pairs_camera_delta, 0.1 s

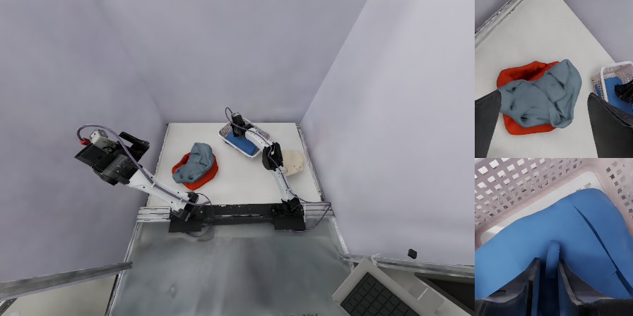R -10 -190 1124, -24 -25 94, 94 -29 16, 17. L -422 -34 631, -30 -51 81, 71 -69 -17, 87. Camera 955, 3 -51 -86

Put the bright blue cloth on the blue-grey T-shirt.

R: position x=-5 y=-27 z=-21 rotation rx=+4.6 ry=-2.4 rz=+1.6 grip=-17 | L: position x=+0 y=+0 z=+0 grip=+1
